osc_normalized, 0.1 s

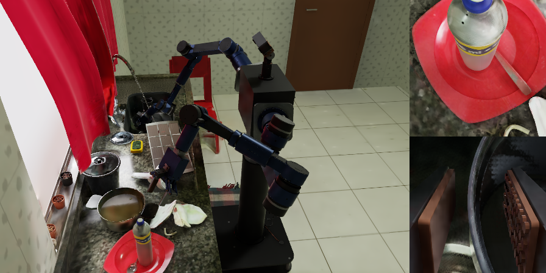R 627 -625 61, 51 -49 -71, -54 -82 18, 24. L 472 546 482, 49 29 -82, 50 -87 -1, 74. Base. Camera 403 1464 1360, -9 -82 -56, -99 11 0

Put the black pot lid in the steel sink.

[0.000, 0.000, 0.000, 0.000, 0.000, 0.000, 0.25, 0.000, 0.000, 0.000, 0.000, 0.000, 0.000, -0.99, 0.000, 0.000, 0.000]
